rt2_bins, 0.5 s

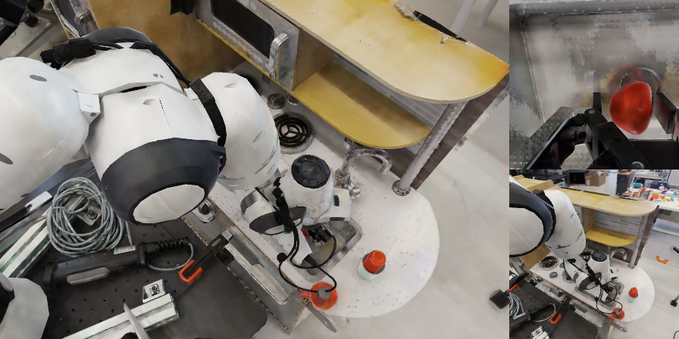R 577 -159 -49, 8 0 -100, -2 100 0, 54. Camera 242 -355 897, 33 38 -87, 76 -65 0

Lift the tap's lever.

0 128 128 128 128 128 128 98
